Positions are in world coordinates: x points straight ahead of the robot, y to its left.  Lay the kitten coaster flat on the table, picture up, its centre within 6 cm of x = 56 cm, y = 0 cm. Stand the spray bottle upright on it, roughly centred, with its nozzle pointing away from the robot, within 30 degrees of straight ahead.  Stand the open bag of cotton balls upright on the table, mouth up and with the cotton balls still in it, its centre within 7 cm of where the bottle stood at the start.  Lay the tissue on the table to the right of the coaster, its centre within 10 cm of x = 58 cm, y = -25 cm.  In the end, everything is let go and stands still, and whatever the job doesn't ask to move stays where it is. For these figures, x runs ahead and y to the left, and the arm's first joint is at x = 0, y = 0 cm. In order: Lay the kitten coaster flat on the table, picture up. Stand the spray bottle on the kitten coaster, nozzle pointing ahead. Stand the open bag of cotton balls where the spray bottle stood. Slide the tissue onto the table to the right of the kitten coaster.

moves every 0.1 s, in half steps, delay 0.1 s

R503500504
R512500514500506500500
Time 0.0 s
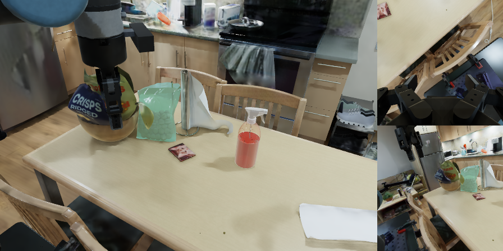C533 R466568363499600502532502405085

R527502533500512500500
R544504557502520502500
R562508582502528502500
R579516608502536502500
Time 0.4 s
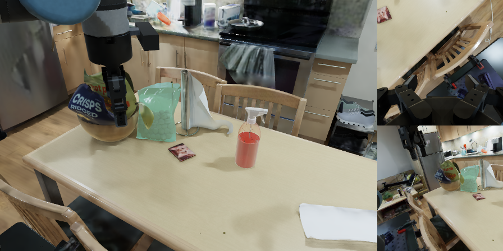C533 R469568366499600502528502404085

R593528635505544503500
R603542660505550503500
R610562683505556505500
R612584703505562505500
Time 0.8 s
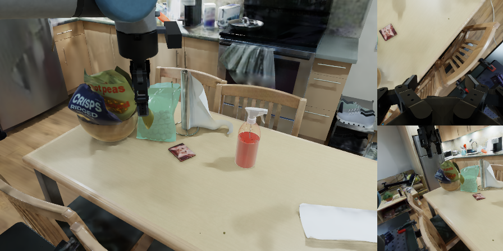C533 R482572384499600504508504400085

R611610719503566508500
R582594672503552506500
R577614679503554506500
R568638689503556508500
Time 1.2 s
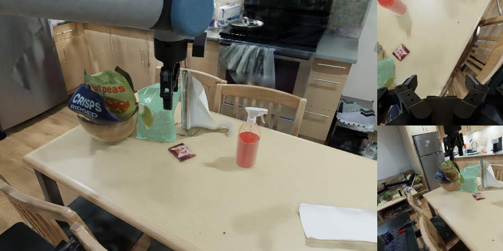C533 R493581405498600506486506401085

R565668707503562508500
R547642665501548506500
R537664670501552508500
R528686672501554508500
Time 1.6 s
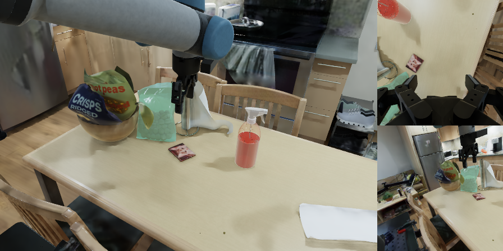C533 R501598427497600508463506407085

R516652635501542508500
R509676642501546508500
R499692641501548508500
R490716645501552510500
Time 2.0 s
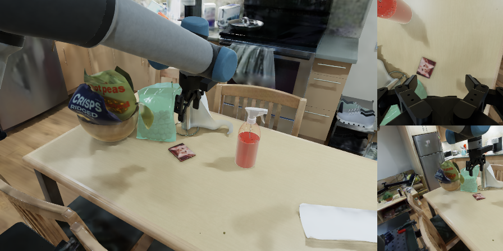C533 R504618446495599509445505416085

R487674613501542508500
R478680606499540508500
R473678595499538508500
R468680587499538508500
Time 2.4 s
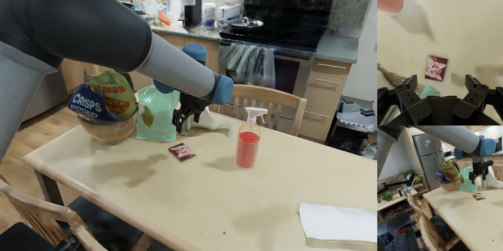C533 R503640461494599511430503428085

R464670578499536506500
R466646561499530506500
R472612544499522504500
R479574527499514504500
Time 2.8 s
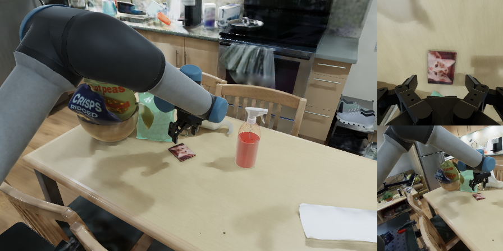C533 R499662471493599511420501440085

R486544514498508502500
R491524507
R494514503
R496508501
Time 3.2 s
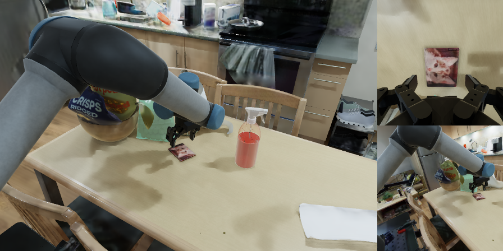C533 R498666473492599511418500443085

R498506500
R498506498
R498504498
hold
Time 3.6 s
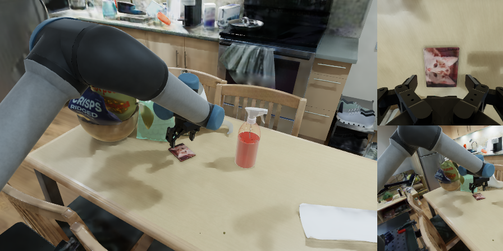C533 R498667473492599511418500443085

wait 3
R500512498498500498500
R500524498495500497500
R500536498493500495500
R500542500491500493500
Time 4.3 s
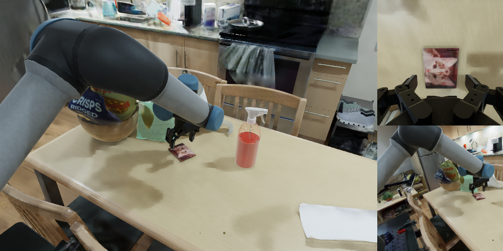C533 R498668473493599510418500443085

R500542500491500493500
R502544500486500490500
R502542500482500488500
R502534500484500488500
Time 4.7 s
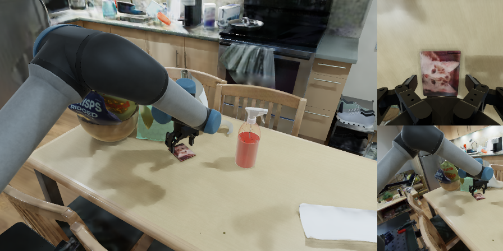C533 R497674473496600506418500443085

R502524500489500491500
R500516502493500495500
R500508502
R500504502
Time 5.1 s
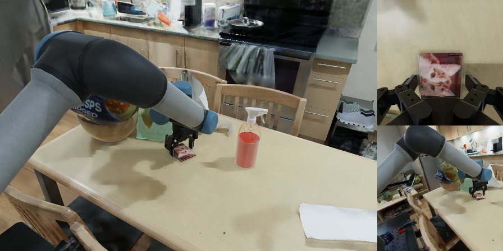C533 R498677472500600501418500443085

R500502502500500500495
R502500502500500500495
R502500502500500500495
hold
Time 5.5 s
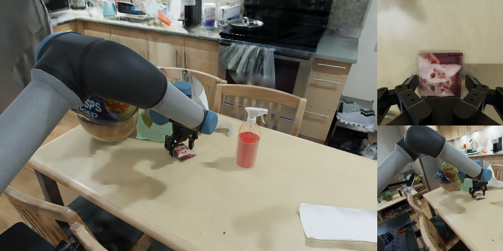C533 R498678473500600500418500443083

hold
hold
hold
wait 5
R500500498500500500484
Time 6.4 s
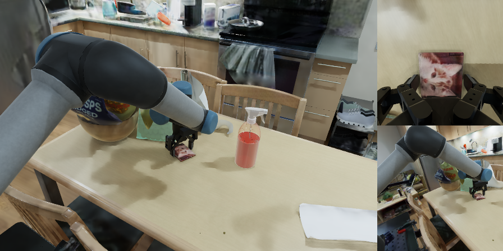C533 R498678473500600500418500443080

R500500498500500500484
R500500498500500500484
hold
R500500498500500500492
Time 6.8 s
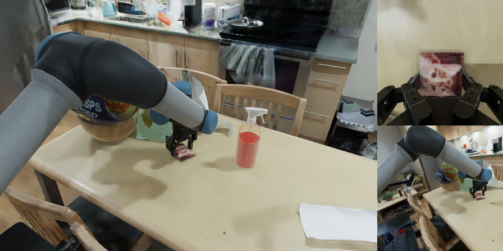C533 R498678473500600500418500443072

R500500498500500500492
R500500498500500500492
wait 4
R500492498500500500460
R500484498
R499464480
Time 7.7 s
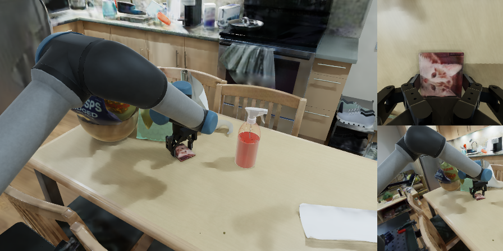C533 R498678473500600500418500443072

R499444460
R500442458
R501446460
R500460472
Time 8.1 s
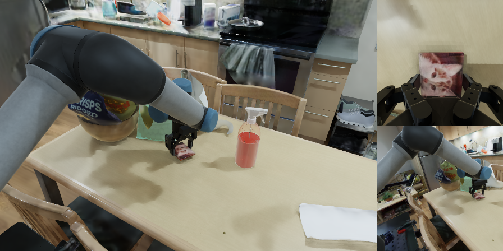C533 R497673469500600500418500443072

R502474482
R501482492
R501488496
R502490500
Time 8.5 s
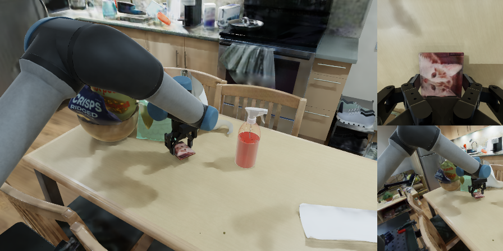C533 R497670466500600500418500443072

R502492500
R502492502
R502494502
hold
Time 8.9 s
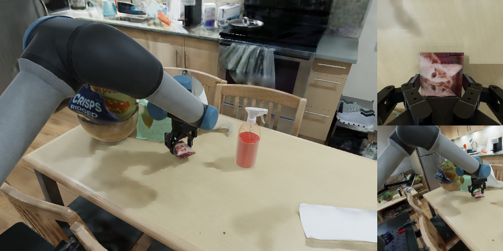C533 R497669466500600500418500443072

hold
hold
R502504488500498500490
R508510456498492500490
R516518409498484500490
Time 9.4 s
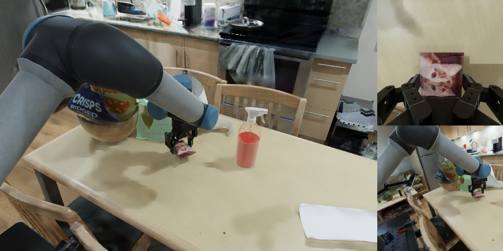C533 R498669466500600500418500443072

R521526356500476500490
R518532308500468500490
R507532271500462500490
R492528251500460500490
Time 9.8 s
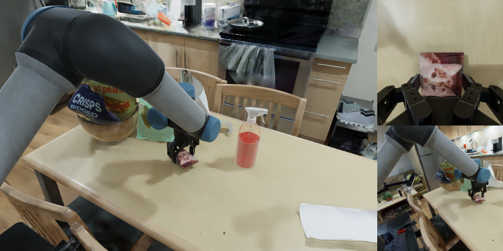C533 R500672448500600500424500434072

R477520255500462500490
R468514278500466500490
R467508329500474500490
R474504384500482500490
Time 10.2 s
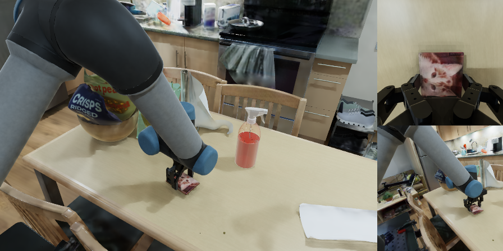C533 R499674423500600500434500425072

R483502432500490500490
R489502465
R494502483
R497502492
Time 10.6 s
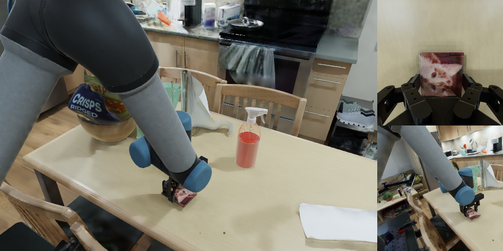C533 R496674412500600500439500421072

R497502496
hold
hold
hold
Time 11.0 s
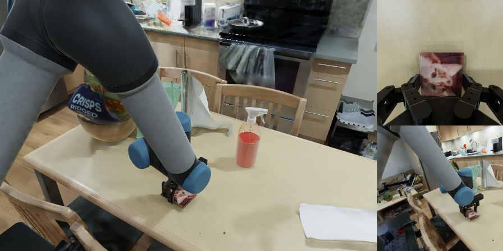C533 R496675411500600500439500421072

hold
R500510502
R500518502
R500518502500500500514
R500516502500500500513
R500510502500500500513
R500506502500500500513
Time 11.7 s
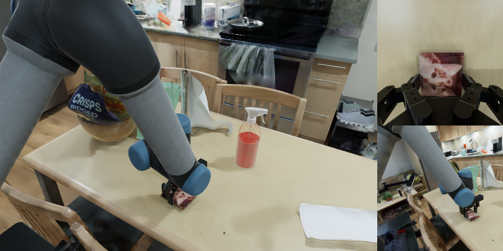C533 R496676411500600500439500421072

R500504502500500500513
hold
hold
hold
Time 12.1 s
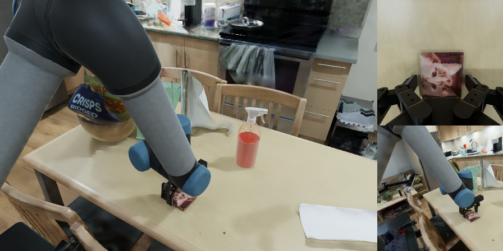C533 R496677411500600500439500421085

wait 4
R500480500
R500460500
R518418512500492500477
R534384526500484500477
R551356535500478500477
R563338544500474500490
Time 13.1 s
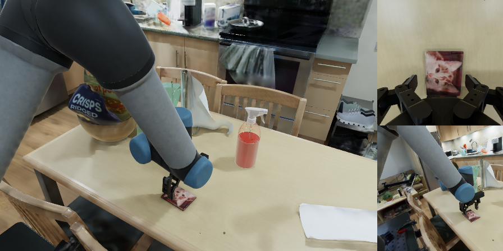C533 R497669413500600500441500419079

R553370535500478500489
R555364537500478500500
R558360539500476500500
R565346544500474500500
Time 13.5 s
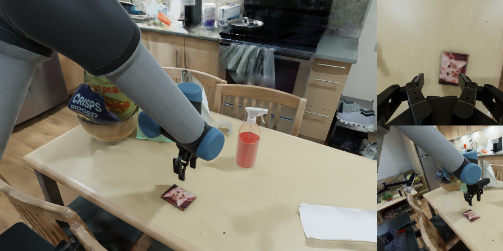C533 R504653418500600500449500414062

R569334547500472500500
R555368537500478500500
R557364537500478500500
R560360538502476500500
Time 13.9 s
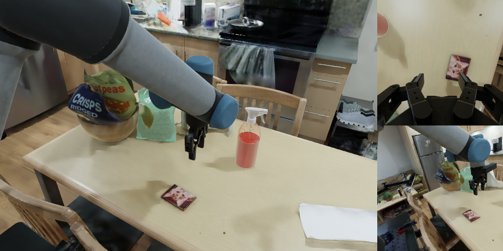C533 R511636423500600500459500409062

R562354540502476500500
R564348542502474500500
R553374533500480500500
R540402525500484498500
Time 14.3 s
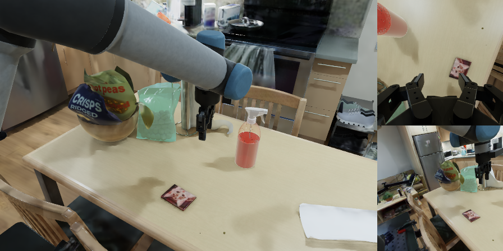C533 R519618429500600500469500405062

R526436515500490498500
R517460506
R510476501
R506484499
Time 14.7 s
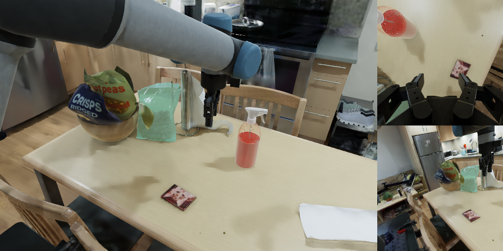C533 R522611431500600500473500404062

R504490497
R502496498
hold
hold
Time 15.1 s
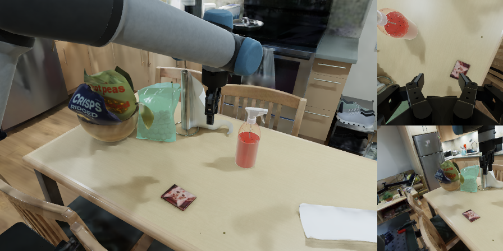C533 R522609431500600500474500403062

hold
R498504500
R498504500
R498504500
R498504500
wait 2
R505502505
R519498518
R541494535
R568490555
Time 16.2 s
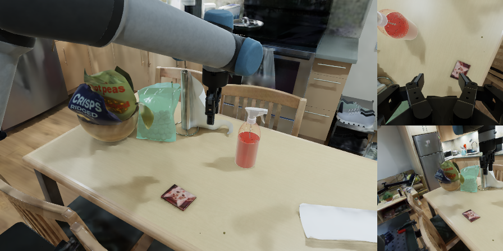C533 R523609431500600500473500404062

R593486576
R613486589
R626488598
R633492601
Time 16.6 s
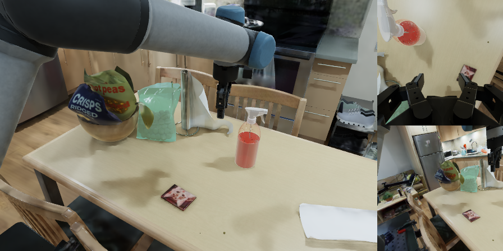C533 R534608441500600500473500404062

R633498599
R628504592
R616508579
R602512567
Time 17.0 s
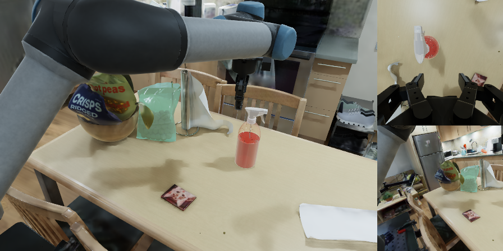C533 R550607453500600500473500404062

R586514553
R568514539
R548512528
R530508516
